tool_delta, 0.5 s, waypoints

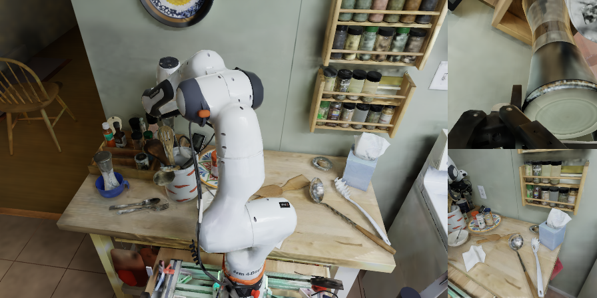R -247 798 1172, -16 91 37, -91 0 -40, 67. Camera 979, 0 64 77, 100 0 0

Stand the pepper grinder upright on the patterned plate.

R479495443500500500459
